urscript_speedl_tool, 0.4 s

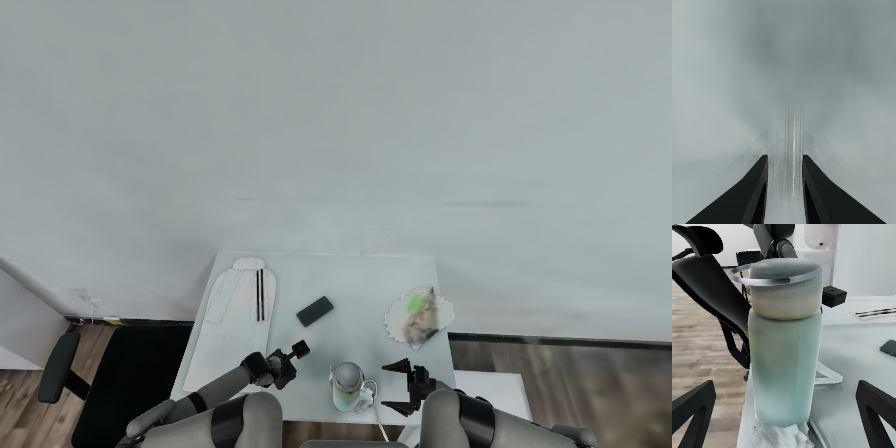R 111 1027 302, -99 3 10, 10 1 99, 89. L -176 1158 384, 28 94 20, 56 1 -83, 21. Camera 1180, -2 75 66, 100 3 0

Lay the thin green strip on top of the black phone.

speedl(in_tool([0.000, 0.000, 0.000, 0.00, 0.00, 0.00]), a=5) # right
rq_move(0) # right
speedl(in_tool([0.000, 0.001, 0.007, 0.00, 0.01, 0.00]), a=5) # left
rq_move(194) # left
